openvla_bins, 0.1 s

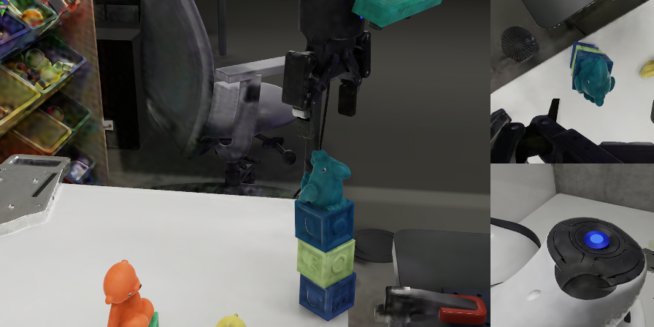R 99 -45 821, 1 91 42, -63 33 -70, 88. Camera 569, 0 -91 -42

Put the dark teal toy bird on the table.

128 128 128 128 128 128 255
